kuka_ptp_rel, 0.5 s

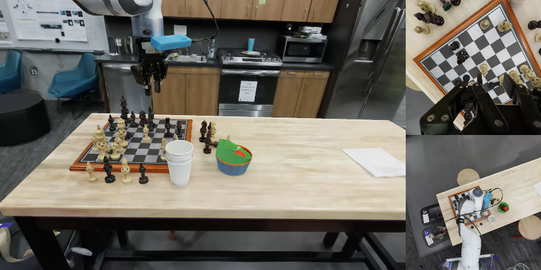R joints -16 9 1 -97 0 107 -83, 595 -156 226, 0 0 -100, -92 38 0, 40. Camera -68 -456 467, 85 16 -49, 21 -98 3

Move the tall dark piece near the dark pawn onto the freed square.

; hold
